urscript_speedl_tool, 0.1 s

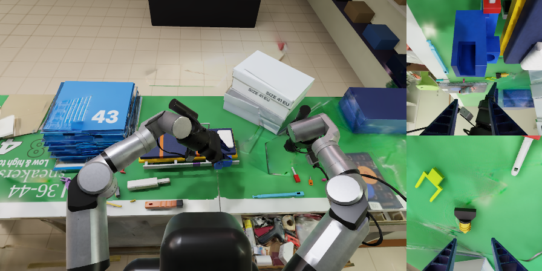R 440 850 571, 27 92 28, -87 36 -33, 41. L 127 756 466, 68 73 5, -8 1 100, 36. Camera 922, 3 81 59, 100 -4 0

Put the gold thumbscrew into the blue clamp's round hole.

speedl(in_tool([0.000, -0.023, 0.050, 0.07, 0.09, 0.26]), a=5) # right
rq_move(151) # right
speedl(in_tool([0.000, 0.000, 0.000, 0.00, 0.00, 0.00]), a=5) # left
rq_move(168) # left
